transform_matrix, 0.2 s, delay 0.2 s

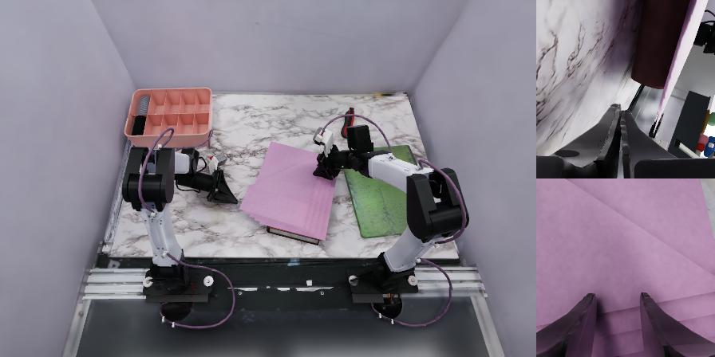R 358 -130 82, 36 71 -60, 88 -48 -4, 31. L 261 150 44, -5 -90 -43, 0 -43 90, 0. Camera -175 52 946, 49 -2 -87, -1 -100 1
right matrix: 0.317 0.877 0.361 0.358 0.516 -0.479 0.710 -0.130 0.796 -0.039 -0.605 0.082; gripper: 0.031
left matrix: 0.999 0.001 -0.049 0.261 -0.044 -0.427 -0.903 0.150 -0.022 0.904 -0.426 0.044; gripper: 0.000

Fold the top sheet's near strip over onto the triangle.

right matrix: 0.354 0.875 0.331 0.354 0.539 -0.480 0.692 -0.132 0.764 -0.066 -0.642 0.064; gripper: 0.030
left matrix: 0.999 -0.006 -0.052 0.261 -0.049 -0.411 -0.910 0.149 -0.016 0.912 -0.411 0.046
